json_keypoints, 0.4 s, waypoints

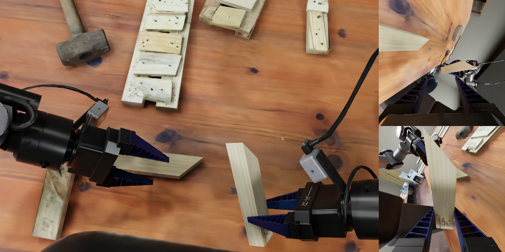R 243 -136 152, -2 87 -50, 66 -36 -66, 45. L 291 48 155, 0 -91 -41, 40 -37 84, 74. Camera 141 -32 863, 32 4 -95, 13 -99 0
{"right": {"points": [245.3, -240.1, 211.4, 221.3, -124.1, 173.3, 264.6, -147.6, 130.5]}, "left": {"points": [290.7, 157.5, 203.8, 309.9, 30.4, 194.2, 272.3, 65.6, 115.3]}}

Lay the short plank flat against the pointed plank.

{"right": {"points": [246.1, -220.8, 198.7, 238.8, -104.5, 168.2, 247.8, -110.1, 151.2]}, "left": {"points": [283.3, 148.9, 189.1, 293.5, 22.0, 210.5, 274.5, 40.9, 119.0]}}
